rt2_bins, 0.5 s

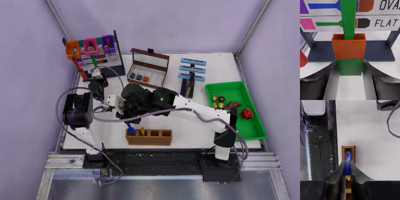R 124 151 289, 2 71 -71, 100 -2 0, 7. L 482 355 129, 98 18 -5, 18 -98 0, 39. Camera -157 29 973, 48 2 -88, 0 -100 -3

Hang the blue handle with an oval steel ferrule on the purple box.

0 128 128 128 128 128 128 255 134 129 124 128 122 129 255
